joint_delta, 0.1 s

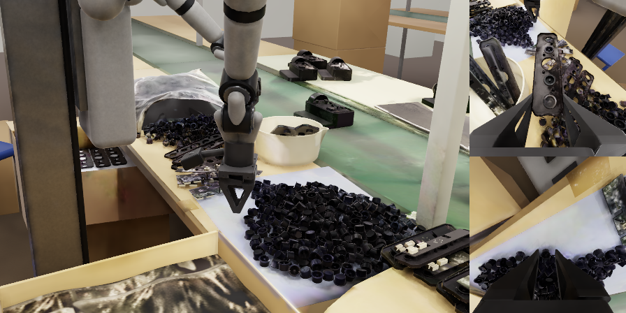R joints -70 65 -124 -110 -42 5 -29, 173 -256 38, 0 1 -100, 54 84 1, 28. L joints -56 35 -86 -53 34 -47 -74, 360 126 111, -47 -64 -62, -82 57 3, 49. Camera -252 -1097 493, 42 84 -35, 90 -44 2

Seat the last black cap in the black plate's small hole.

R513517516492489499487500 L501500500502500502499482
